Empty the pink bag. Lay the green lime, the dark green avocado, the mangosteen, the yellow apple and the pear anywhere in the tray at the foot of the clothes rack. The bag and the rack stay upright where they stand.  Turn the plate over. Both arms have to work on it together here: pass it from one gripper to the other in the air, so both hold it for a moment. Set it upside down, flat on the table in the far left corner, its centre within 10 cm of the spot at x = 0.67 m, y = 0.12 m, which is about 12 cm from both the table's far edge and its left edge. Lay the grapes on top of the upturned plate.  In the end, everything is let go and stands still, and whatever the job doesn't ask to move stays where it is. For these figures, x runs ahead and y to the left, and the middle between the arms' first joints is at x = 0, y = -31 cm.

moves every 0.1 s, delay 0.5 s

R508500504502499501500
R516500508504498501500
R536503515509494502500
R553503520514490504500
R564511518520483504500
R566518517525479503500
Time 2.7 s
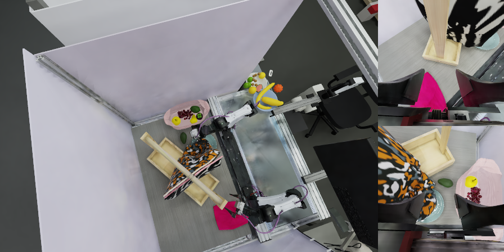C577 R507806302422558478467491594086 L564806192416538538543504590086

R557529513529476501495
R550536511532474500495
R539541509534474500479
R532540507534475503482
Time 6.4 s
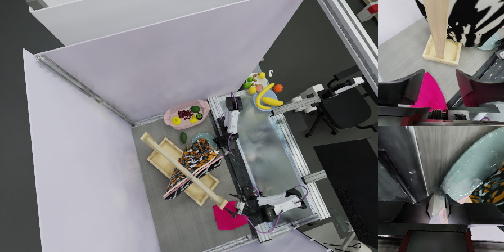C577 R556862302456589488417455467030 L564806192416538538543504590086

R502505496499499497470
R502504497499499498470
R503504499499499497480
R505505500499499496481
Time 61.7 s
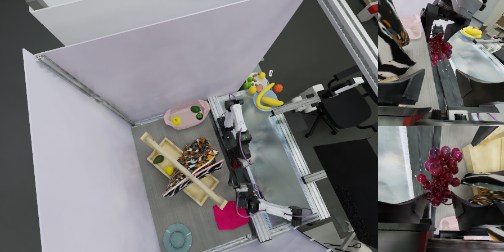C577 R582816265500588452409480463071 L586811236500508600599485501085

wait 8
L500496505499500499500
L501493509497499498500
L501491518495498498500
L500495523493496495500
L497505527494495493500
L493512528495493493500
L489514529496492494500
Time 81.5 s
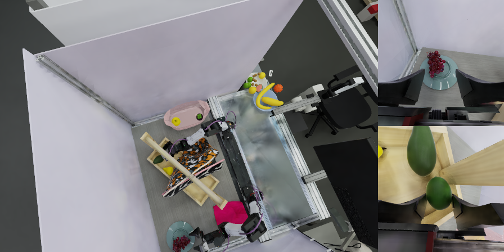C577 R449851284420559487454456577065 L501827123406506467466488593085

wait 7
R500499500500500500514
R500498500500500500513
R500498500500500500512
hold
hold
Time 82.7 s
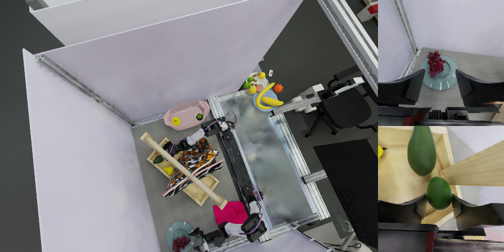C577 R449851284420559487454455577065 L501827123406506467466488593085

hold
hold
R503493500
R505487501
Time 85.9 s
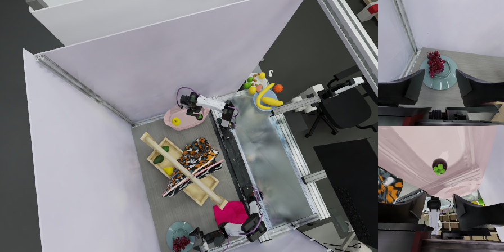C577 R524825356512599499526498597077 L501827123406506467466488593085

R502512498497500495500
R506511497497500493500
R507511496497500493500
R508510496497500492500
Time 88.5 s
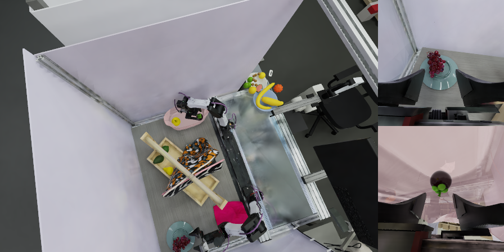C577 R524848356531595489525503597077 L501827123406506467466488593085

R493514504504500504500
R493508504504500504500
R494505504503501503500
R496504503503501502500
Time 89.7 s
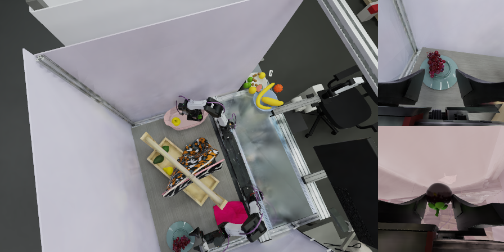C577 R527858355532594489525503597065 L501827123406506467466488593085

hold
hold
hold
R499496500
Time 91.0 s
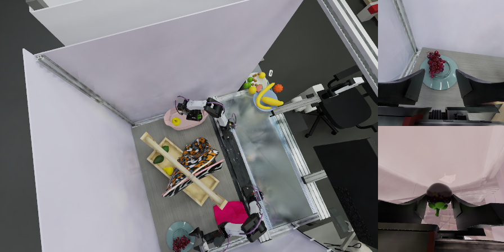C577 R524856355531595492525500597064 L501827123406506467466488593085

R505408482502497523490
R496406474502491528490
R481438454497480524490
R472471438492472516490
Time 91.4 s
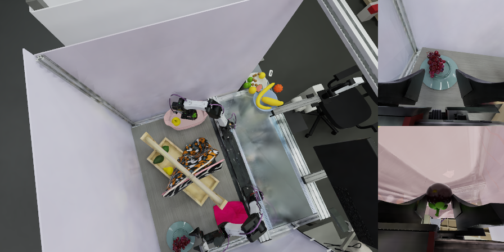C577 R513842355526596495524498597064 L501827123406506467466488593085

R465493428489466509490
R458496426487464508490
R450493427487464512490
R449490426487464514490
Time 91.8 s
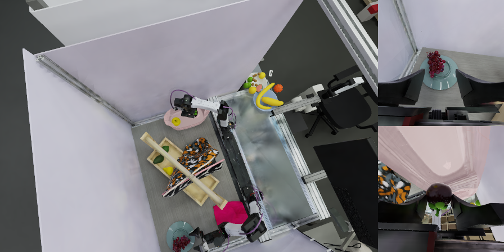C577 R511818352504600503520497598064 L501827123406506467466488593085

R450490426489463517490
R449491425490462519490
R448494426490463521490
R446496426489464522490
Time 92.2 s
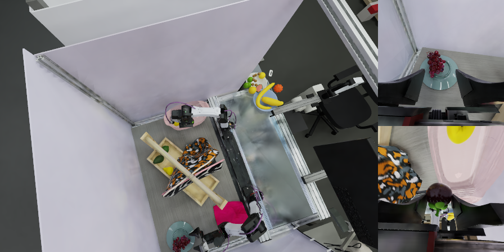C577 R501816331497600497488503599064 L501827123406506467466488593085

R446501426486466522490
R447504424483467521490
R451511422478468518490
R454514420475469516490
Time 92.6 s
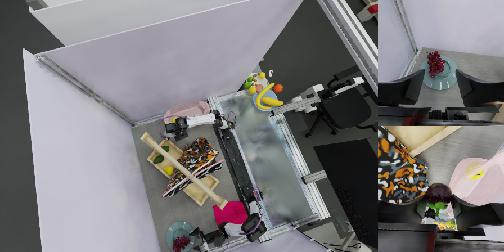C577 R487816309487598487453505588064 L501827123406506467466488593085

R461520421471471512490
R467522422469472509490
R474529432472477508490
R479535441476482507490
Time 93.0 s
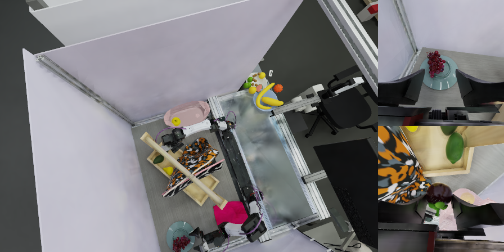C577 R473822289480595475428503569064 L501827123406506467466488593085

R484535453482487507490
R487535460486491507490
R489525468489493507490
R490514474490494506490
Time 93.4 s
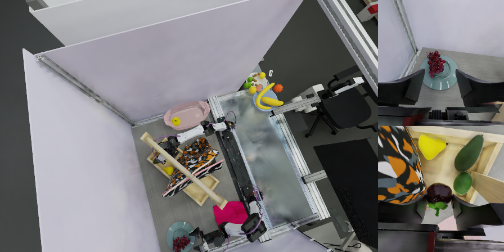C577 R464836270484587453414511550064 L501827123406506467466488593085

R490499479490495506490
R491491483491496505490
R495491485492496503490
R498491486492496502490
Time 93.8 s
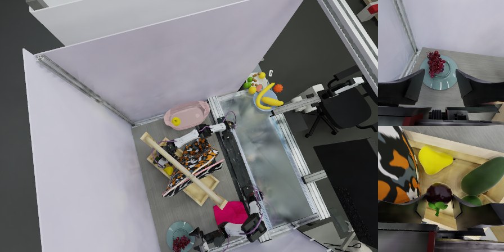C577 R462852260488582444410515542064 L501827123406506467466488593085

R499492487493496502490
R499491487493496501490
R500492489494496501490
R500493491495497501490
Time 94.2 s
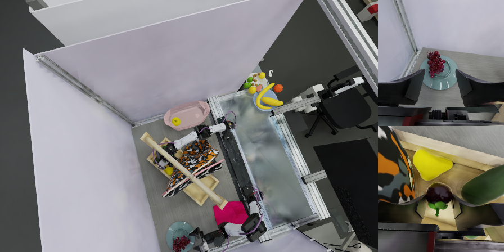C577 R459856257485580442409512540064 L501827123406506467466488593085

R498494494496498501490
R497495497
R498496499
R497497500
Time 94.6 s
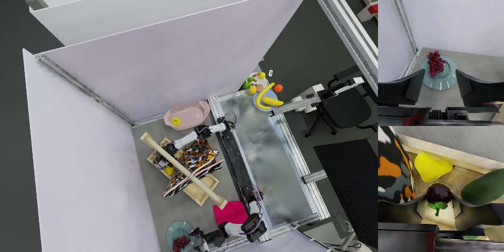C577 R459855256485578440409513539064 L501827123406506467466488593085

R497497501
R497497501
R498498501
R498498501
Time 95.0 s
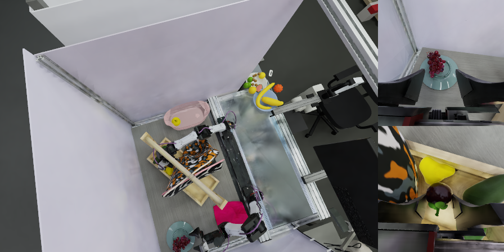C577 R460854254487576436408515537064 L501827123406506467466488593085

R498499501
R499499501
R499500502
R500501502
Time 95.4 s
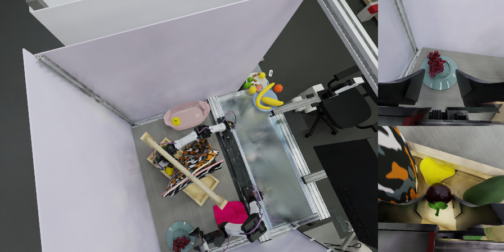C577 R459854254487576436408514536064 L501827123406506467466488593085

R500502502
R500501502
R500501502
R500501502
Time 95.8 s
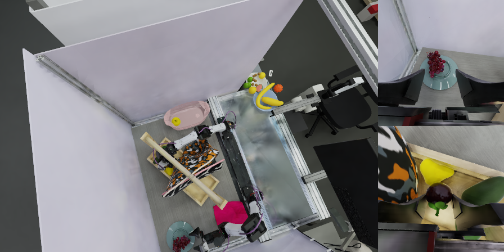C577 R459853253486575436408514536064 L501827123406506467466488593085

R500501502
R500501502501500500514
R501501501501500500513
R501501501501500500512
hold
R501501501
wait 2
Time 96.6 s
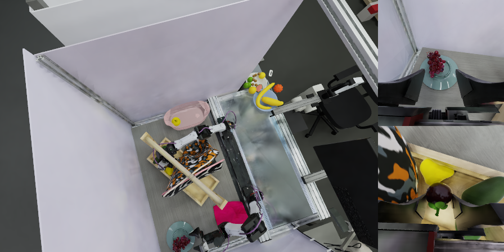C577 R459853253486575436408514536069 L501827123406506467466488593085

R501495503
R502489505
R503470509
R504451513
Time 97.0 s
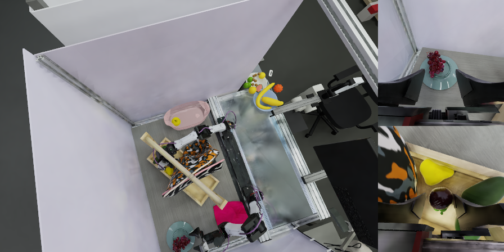C577 R459853254486575436408513536076 L501827123406506467466488593085

R506432520500502502500
R508420527501504504500
R514423541502509508500
R516426550503513513500
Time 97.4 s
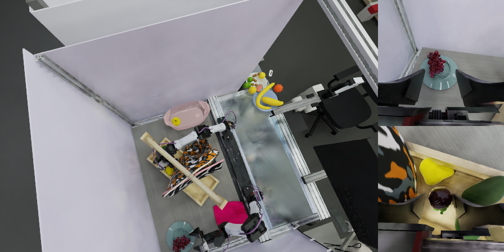C577 R459853254486576437408513536076 L501827123406506467466488593085

R523440561503519514500
R522451567502523515500
R517461569498527512500
R515466570495529510500
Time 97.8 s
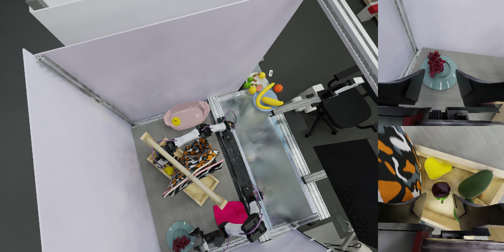C577 R460842259485577438408513538076 L501827123406506467466488593085

R510465571489532504500
R509463570484533500500
R506465568481536498500
R508471564479537497500
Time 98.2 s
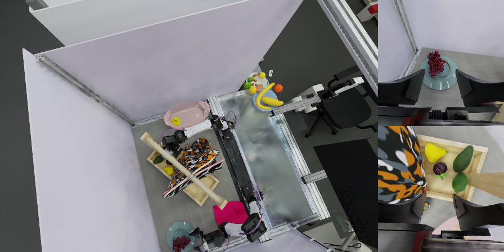C577 R469825278469578446415502552076 L501827123406506467466488593085

R510485560479539497507
R508493558481540500507
R506494559482541502509
R503490562483542505500
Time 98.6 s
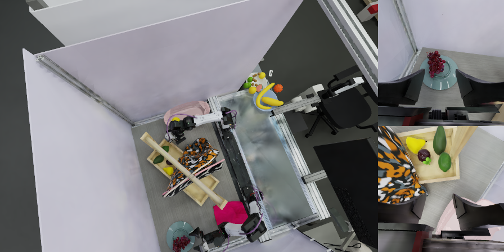C577 R473816303450574455436504577076 L501827123406506467466488593085

R499500557486538507500
R498514549488532508500
R496538529492521507500
R493552515495512506500
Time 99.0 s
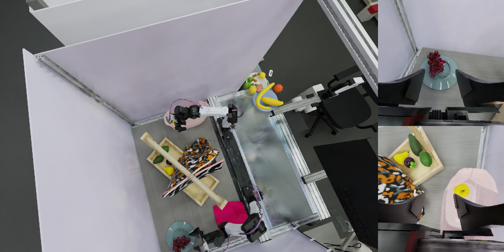C577 R477814326437570467472520594082 L501827123406506467466488593085

R490554505498506507500
R487551505500504508500
R486539505501503509500
R486527505501502509500
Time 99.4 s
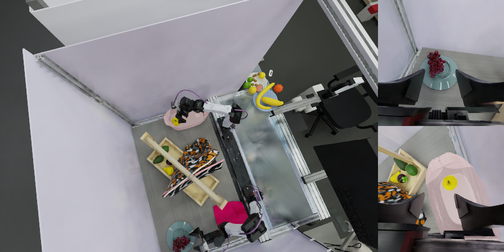C577 R480819345427567484508531595085 L501827123406506467466488593085

R486508505501502509500
R488498504501502508500
R492496502500502506500
R495498501500502504500
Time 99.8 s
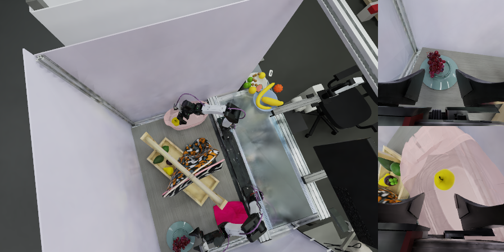C577 R482839346428568485514535593085 L501827123406506467466488593085

R497499501499502503500
R498500500499502503500
R499501501
hold
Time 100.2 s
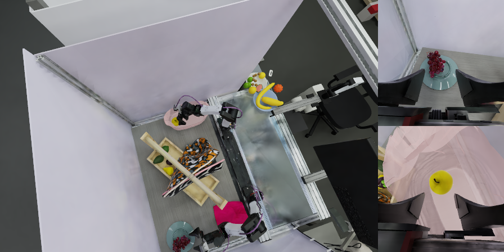C577 R479843347425565487512534593085 L501827123406506467466488593085

hold
R499498500
hold
hold
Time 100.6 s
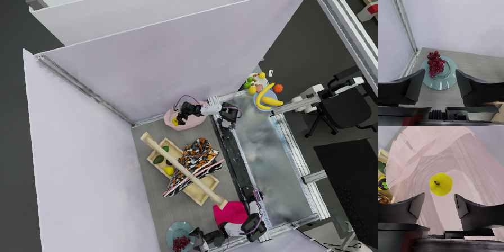C577 R478843347423563487513534593085 L501827123406506467466488593085

hold
R499503500501498501500
R497505499501496503500
R492511497501495505500
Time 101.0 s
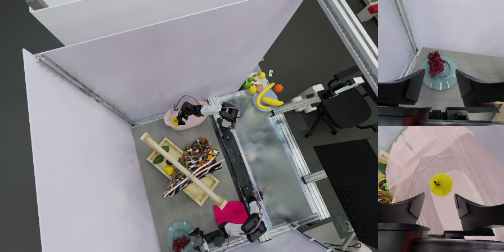C577 R478843347422561488513535593085 L501827123406506467466488593085

R488516495501493505500
R483523492501493505500
R479524491501494504500
R478520490501495504500
R479516488501495504500
R483506491501496504500
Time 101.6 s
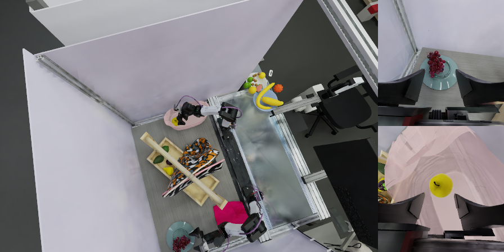C577 R477845347421560487512535593085 L501827123406506467466488593085

R486498495501497505500
R489494498501498504500
R491494498501498503500
R493496497
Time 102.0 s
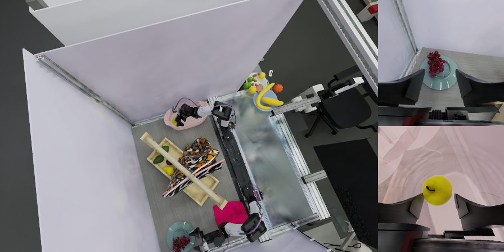C577 R473854346421560485509536593085 L501827123406506467466488593085

R493497497
R493496497500498502460
R494496498500499502460
R495496499500499502468
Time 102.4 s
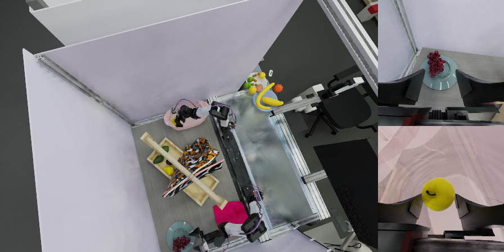C577 R471856345420558484507535593085 L501827123406506467466488593085

R496496499500499501469
R497497499500499501469
R499498499
R502501499
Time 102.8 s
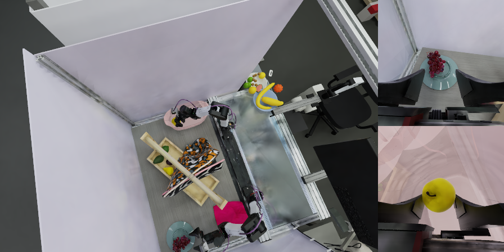C577 R471856344420558483506535593075 L501827123406506467466488593085

R502502499
R502502499
R502502500
R502502500
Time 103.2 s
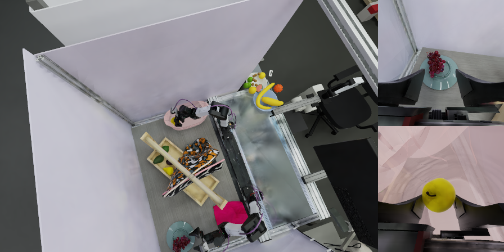C577 R469854344419557483505535594074 L501827123406506467466488593085

R502502500
R502502500
R502502500
R502502500
R502502500
R502502500
R502502500
R502502500
R502501500
R502502500
R502502500
R502501500
R502501500
R502501500
R502501500
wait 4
R501496500
R501491501
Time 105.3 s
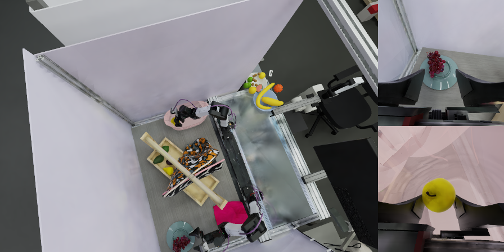C577 R469854344419557483504535594074 L501827122406506467466488593085

R506482504
R510471507
R516458512
R522451516501500503490
R521445514
R517443508
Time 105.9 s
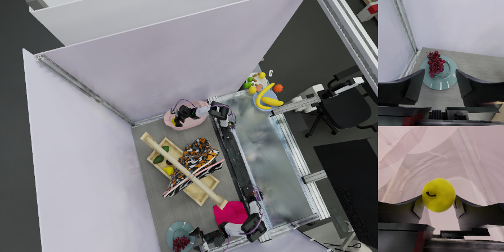C577 R470855344421558482505535593074 L501827122406506467466488593085

R509434502
R502423501
R499420491497496500490
R500423482495493498490
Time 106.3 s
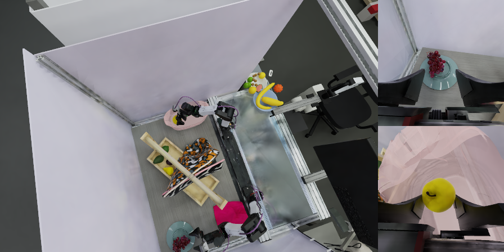C577 R475845347419557483505535594074 L501827122406506467466488593085

R495449461488489491490
R490473443481486485490
R484492427479488477490
R482502422478493470490
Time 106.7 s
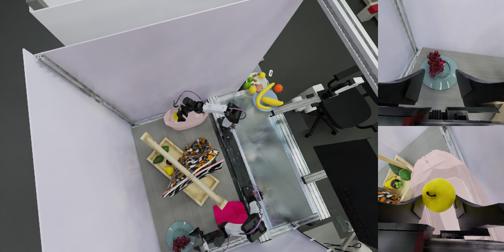C577 R477826349419556483504534594074 L501827122406506467466488593085

R489505423490495472490
R496505426501495478490
R508515436514490487490
R514522446523486494490
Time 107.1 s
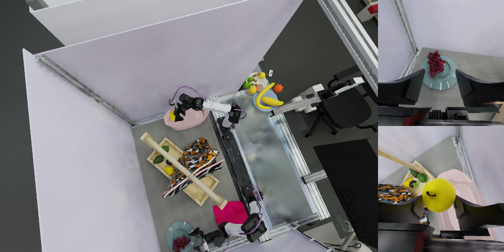C577 R472807339423556471495541591074 L501827122406506467466488593085

R515526459528482500490
R512526467532478506490
R505528469532475506490
R500531467532474505490
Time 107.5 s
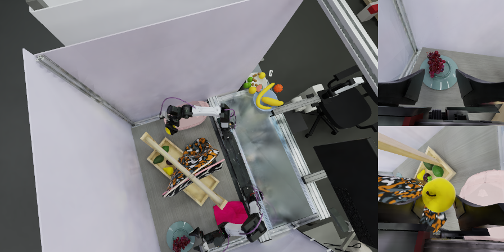C577 R466810313442569455493550586074 L501827122406506467466488593085

R491539466526480499490
R483539465521485496490
R479545476513493496490
R481552486509499497490
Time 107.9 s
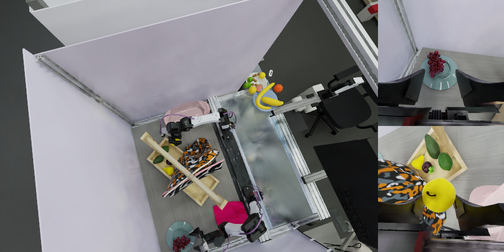C577 R472816295453579461474530592074 L501827122406506467466488593085

R486553496505502499490
R484549496503502502490
R486538495501502504490
R485527494500502505490
